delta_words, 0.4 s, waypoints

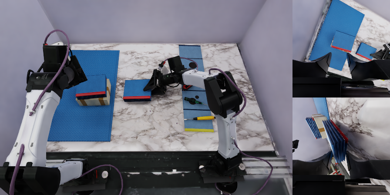R 15 798 496, -85 53 5, 53 85 -1, 47. L -293 587 419, -21 68 70, 91 -12 39, 54. Camera 851, 0 87 49, 100 0 0

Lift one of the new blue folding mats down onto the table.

R down 17 near 12 tipnear 2 ccw 2 tipright 3 close 44 L right 26 up 30 near 21 tipaway 9 cw 20 tipleft 8 close 1
